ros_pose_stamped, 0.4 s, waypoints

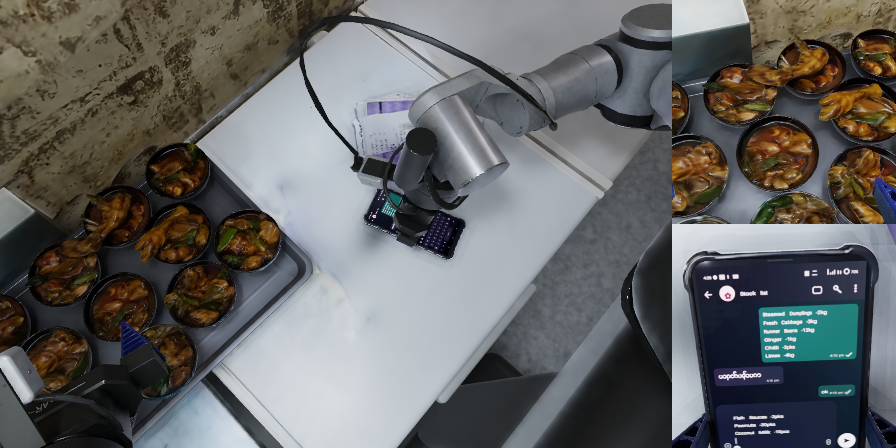R 316 -144 16, 9 3 -100, 30 -95 0, 76. L 442 313 260, 79 -21 -57, -27 -96 -2, 103. Camera 208 161 788, 24 -25 -94, -73 -69 0
right_pose: {position: {x: 0.3156, y: -0.1443, z: 0.0159}, orientation: {x: -0.987, y: -0.151, z: -0.049, w: 0.009}}
right_gripper: {position: 0.0757}
left_pose: {position: {x: 0.4419, y: 0.3127, z: 0.2600}, orientation: {x: 0.878, y: -0.126, z: 0.458, w: 0.057}}
left_gripper: {position: 0.1034}

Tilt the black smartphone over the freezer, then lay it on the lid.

right_pose: {position: {x: 0.3175, y: -0.1398, z: 0.0665}, orientation: {x: -0.986, y: -0.138, z: -0.096, w: 0.014}}
right_gripper: {position: 0.0643}
